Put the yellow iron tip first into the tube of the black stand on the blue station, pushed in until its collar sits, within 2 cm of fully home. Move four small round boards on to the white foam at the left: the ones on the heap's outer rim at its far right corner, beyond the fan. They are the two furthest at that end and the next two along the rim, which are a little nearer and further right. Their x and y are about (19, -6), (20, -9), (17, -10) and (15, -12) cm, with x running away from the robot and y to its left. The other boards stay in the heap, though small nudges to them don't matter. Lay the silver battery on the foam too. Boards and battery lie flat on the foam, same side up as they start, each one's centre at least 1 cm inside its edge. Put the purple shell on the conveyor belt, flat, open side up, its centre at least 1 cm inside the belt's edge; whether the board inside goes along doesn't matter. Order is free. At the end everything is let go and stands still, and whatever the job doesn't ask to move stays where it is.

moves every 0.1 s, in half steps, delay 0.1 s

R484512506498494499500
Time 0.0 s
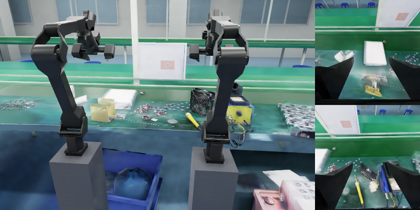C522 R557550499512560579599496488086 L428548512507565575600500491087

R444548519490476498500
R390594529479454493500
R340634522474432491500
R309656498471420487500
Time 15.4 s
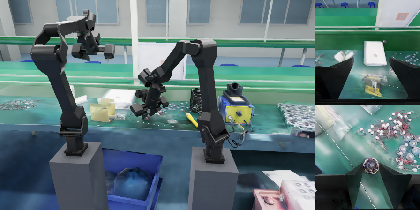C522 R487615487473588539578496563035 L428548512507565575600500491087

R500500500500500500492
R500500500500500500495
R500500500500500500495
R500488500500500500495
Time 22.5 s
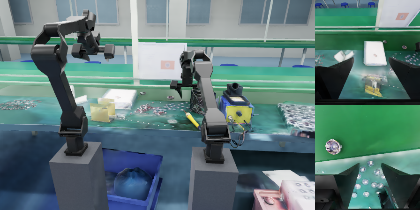C522 R540609540508597522598497479053 L428548512507565575600500491087

hold
hold
hold
R500504500500504500495
R501506503500508500495
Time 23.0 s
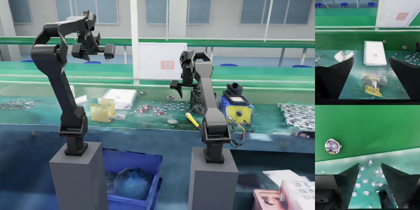C522 R540609540508597522598497479050 L428548512507565575600500491087

R502510501500510500492
R500508500500510500492
R500508500500510500495
R501506503500510500495
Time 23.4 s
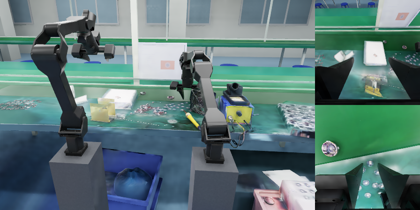C522 R539611540510597521596496472039 L428548512507565575600500491087

R500508500497510501492
R500508500500510500500
R500514500500506500500
R500518500
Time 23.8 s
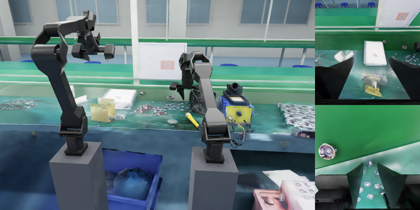C522 R539613541511597520594496466031 L428548512507565575600500491087

R499512502498500499500
R500508500
R499506502
R500508500
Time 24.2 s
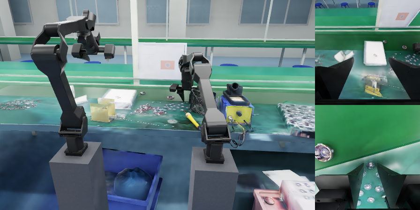C522 R539615541511597519594496466031 L428548512507565575600500491087

R500508500
R497506501500500500495
R500504500499500502495
R500502500500500500492
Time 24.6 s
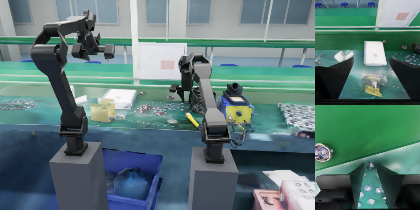C522 R539616541511597520594496466023 L428548512507565575600500491087

R503502499500500500492
R501502498500500500492
R503502499500500500492
R503504499498500499495
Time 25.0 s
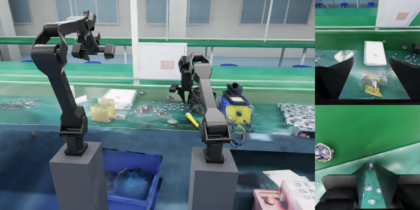C522 R539616541511597520594497466018 L428548512507565575600500491087

R501502498498500499492
R502502501500502500495
R500502500500500500495
R501490498500500500506
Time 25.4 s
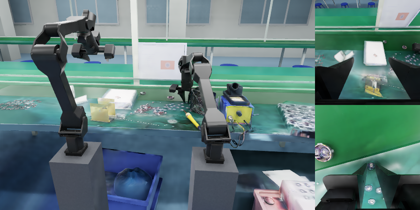C522 R539616541511597520594497466017 L428548512507565575600500491087

R500478500
R499480502
R497474501504500502500
R497470501506500501500
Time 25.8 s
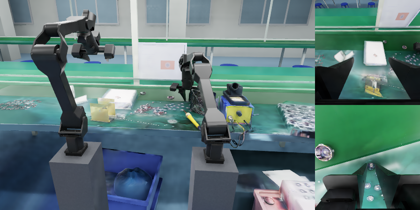C522 R540613540511598519594496466017 L428548512507565575600500491087

R497476501
R497488503
hold
R497496501
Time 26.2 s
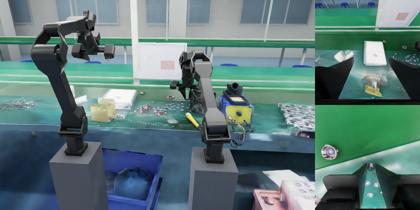C522 R540611540511597521594496466017 L428548512507565575600500491087

R497494503
R497494503
R499496502
hold
hold
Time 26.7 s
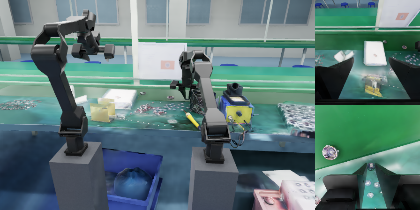C522 R540610541511597521594497466017 L428548512507565575600500491087

R485500504502494501500
R447496512506478502500
R392490519513456506500
R339484520521436507500
R301478512527420507500
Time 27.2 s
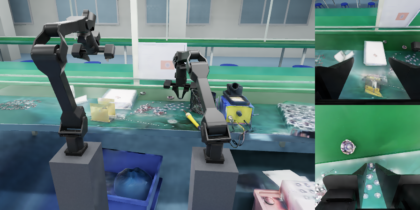C522 R522609543501595531600502491017 L428548512507565575600500491087

R278472495529412508500
R264466476534408508500
R270462457535410509500
R288462441534416508500
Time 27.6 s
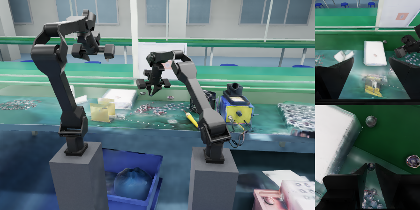C522 R478604540471586542585503553017 L428548512507565575600500491087

R322464434529428508500
R364472441525446508500
R420484463515468505500
R470494485506488501500
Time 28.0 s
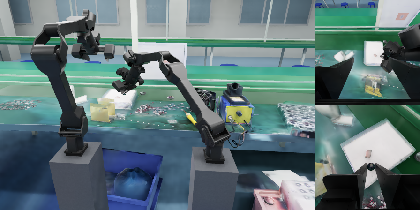C522 R450599529449577539557496582017 L428548512507565575600500491087

R496498498
hold
hold
hold
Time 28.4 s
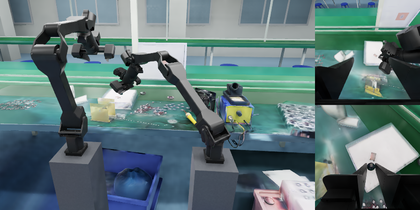C522 R450599529449577539557495582017 L428548512507565575600500491087

R500510500
R500518500
R500520500
R500520500498500499500
R499518502
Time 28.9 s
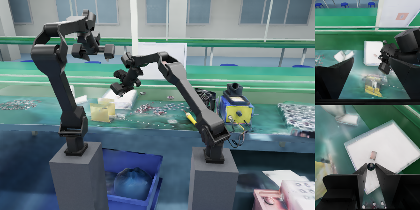C522 R450602529449577539557496582017 L428548512507565575600500491087

R499520502
R500516500
R500510500
R500510500
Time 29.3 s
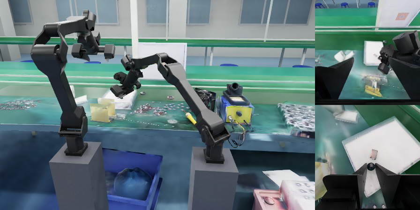C522 R450605529450577539557496582017 L428548512507565575600500491087

R500504500498500499514
R500504500498500499514
R500502500500500500508
hold
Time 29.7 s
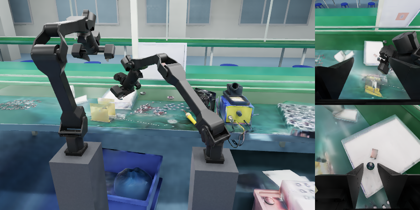C522 R450606529450578538557496582029 L428548512507565575600500491087

hold
hold
hold
R500488500
R503476499
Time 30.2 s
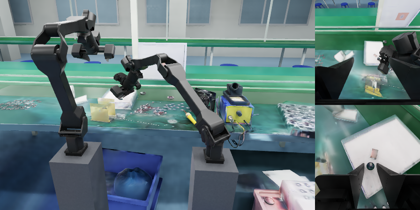C522 R450605529450577539557496582029 L428548512507565575600500491087

R500480500
R500480500
R501478498
R500482500
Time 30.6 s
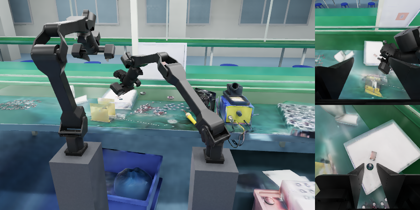C522 R450601529450577539557496582029 L428548512507565575600500491087

R500494500
hold
hold
hold
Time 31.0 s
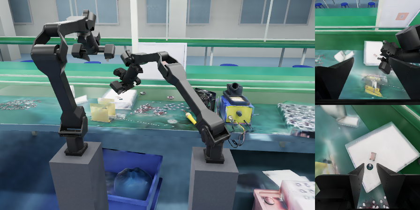C522 R450600529450577539557496582029 L428548512507565575600500491087

hold
R524508510496508498500
R586520537485530494500
R670536565472558488500
R741544572461582483500
R779546551456594481500
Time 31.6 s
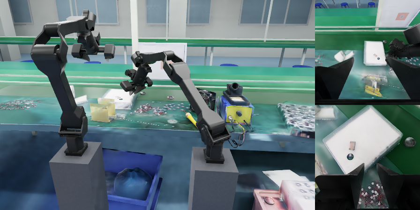C522 R478605538469587539581502558029 L428548512507565575600500491087

R783538520456598481500
R757530491461590483500
R704518477471572487500
R624510480482544492500
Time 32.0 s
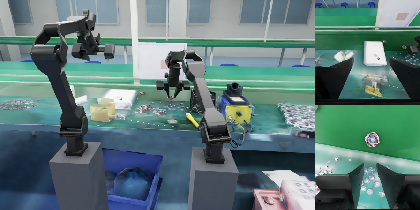C522 R528609539502597523600498499029 L428548512507565575600500491087

R548500490493518497500
R505498498
hold
hold
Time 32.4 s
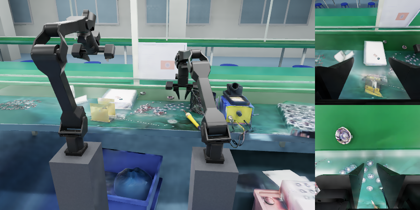C522 R533609537505598520600496492029 L428548512507565575600500491087

hold
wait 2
R500510500498500499500
R501520498496498500500
R500516500
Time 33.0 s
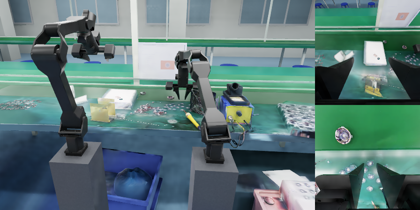C522 R533611537505598518600496492029 L428548512507565575600500491087

R498516499498500499500
R498516499498500499500
R500516500496500498500
R500514500
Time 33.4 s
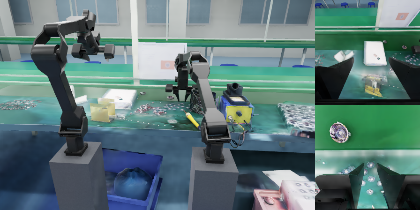C522 R533614537505598517600496492029 L428548512507565575600500491087

R499508502
R500506500
R502508501
R502506501500500500495
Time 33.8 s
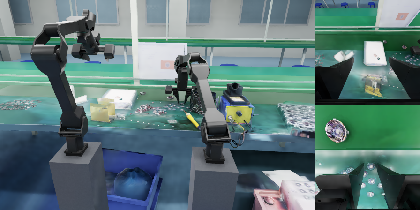C522 R533616537505599516600496492029 L428548512507565575600500491087

R500502500500500500495
R500502500500500500492
R500502500500500500492
R501504498500500500492
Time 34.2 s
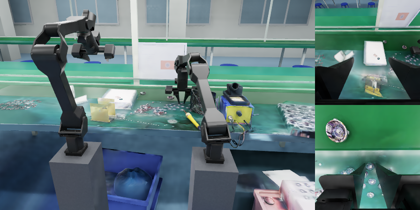C522 R532616537505599516600496493018 L428548512507565575600500491087

R503502499500502500492
R503500499500500500495
R500502500500500500495
R498488499500500500506
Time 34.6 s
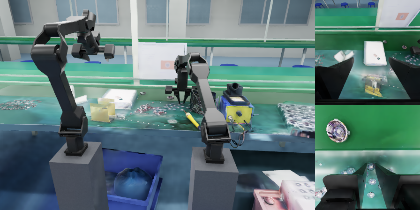C522 R532616537505598517600496492017 L428548512507565575600500491087

R501476498502500501500
R500480500
R499478502504500500500
R499474502504500502500
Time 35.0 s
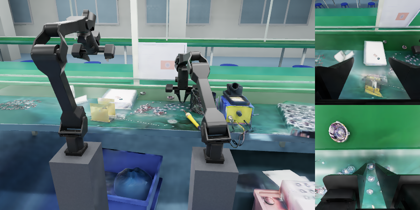C522 R533613537505598517600496492017 L428548512507565575600500491087

R497478501
R497486503
R497496501
hold
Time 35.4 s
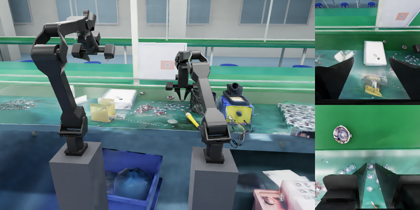C522 R533610537505598518600496492017 L428548512507565575600500491087

R496496500
R496496500
R497496501
hold
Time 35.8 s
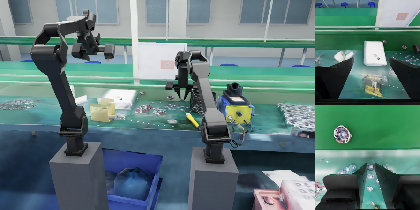C522 R533610537505598518600496492017 L428548512507565575600500491087

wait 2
R486500507504496500500
R442496527517484501500
R385490549531468505500
R332480556541456507500
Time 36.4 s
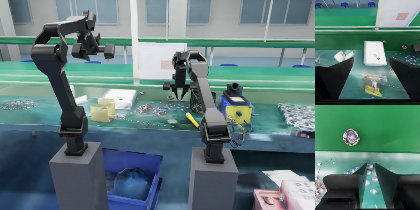C522 R522610542501596529600498502017 L428548512507565575600500491087

R295468551549448508500
R272456534552446511500
R271448515553446514500
R292446493546452514500
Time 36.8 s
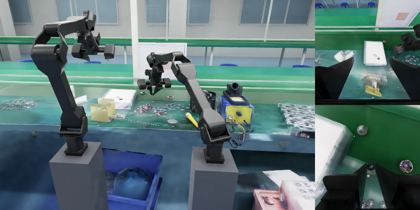C522 R480604549478580556592499538017 L428548512507565575600500491087

R336456481536464511500
R401470483523478508500
R461486494509492504500
R497498501
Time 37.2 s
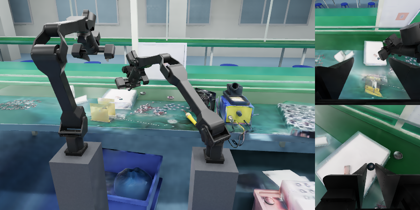C522 R457599547462568564584496554017 L428548512507565575600500491087

hold
hold
hold
hold
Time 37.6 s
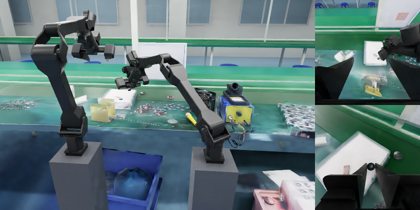C522 R458599547463568564584496554017 L428548512507565575600500491087

hold
R497508501
R497520501498500499500
R500520500
R502522501
R502518501
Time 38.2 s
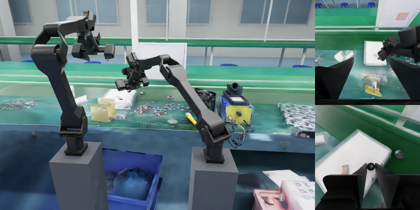C522 R458602547463568563584496554017 L428548512507565575600500491087

R498518499
R500516500
R500512500
R500508500
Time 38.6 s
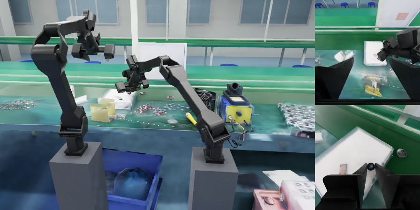C522 R458605548463568563584496554017 L428548512507565575600500491087

R501506498498500499514
R500502500498500499514
R500500500498500499508
hold
